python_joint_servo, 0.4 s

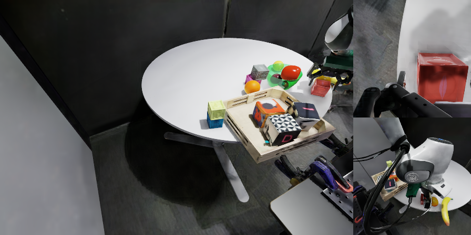R joints -30 34 -3 -125 5 159 18, 461 -303 31, 1 0 -100, 82 57 1, 88. Camera 144 540 546, 66 -25 -71, -43 -90 -8
arm.servo_j([-0.521, 0.601, -0.053, -2.174, 0.093, 2.772, 0.320])
arm.gripper.move(0.088)

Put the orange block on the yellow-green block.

arm.servo_j([-0.521, 0.601, -0.053, -2.175, 0.093, 2.772, 0.320])
arm.gripper.move(0.048)
